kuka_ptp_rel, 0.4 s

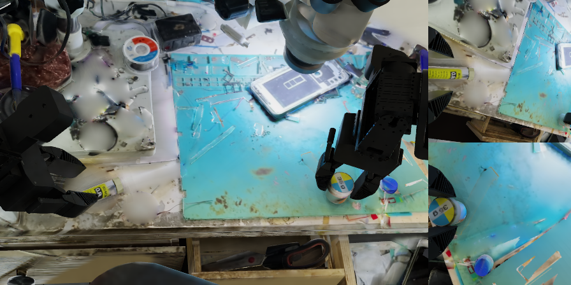R joints -87 -25 93 -51 -163 63 -70, 531 -165 34, -1 0 -100, 0 -100 0, 37. L joints -3 40 -3 -145 5 84 -49, 398 190 53, 44 -49 -75, -74 -67 0, 43. Camera 0 10 872, 54 3 -84, 26 -96 14

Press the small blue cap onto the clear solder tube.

R: PTP_REL {A1 -0.38, A2 -0.15, A3 0.07, A4 -0.36, A5 -0.87, A6 -0.11, A7 -0.75}
R: GRIP(52.0)
L: GRIP(43.1)
